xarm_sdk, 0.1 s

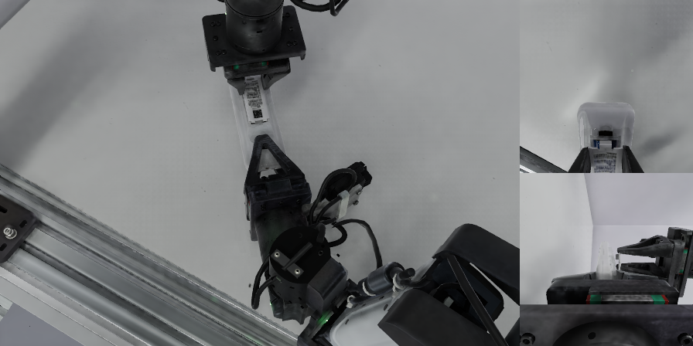R 214 83 96, 77 64 -2, 1 1 100, 22. L 275 135 126, 2 4 -100, 64 -77 -2, 23. Camera -101 -81 703, 42 23 -88, 49 -87 1
right.set_servo_cartesian([213.8, 83.3, 95.9, 91.0, -0.1, 129.9])
right.set_gripper_position(195)
left.set_servo_cartesian([275.2, 134.6, 126.1, -179.0, -2.3, 39.6])
left.set_gripper_position(208)

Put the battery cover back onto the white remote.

right.set_servo_cartesian([213.8, 83.2, 95.8, 91.0, -0.1, 129.9])
right.set_gripper_position(0)
left.set_servo_cartesian([274.0, 134.6, 123.1, -178.9, -2.3, 39.6])
left.set_gripper_position(111)
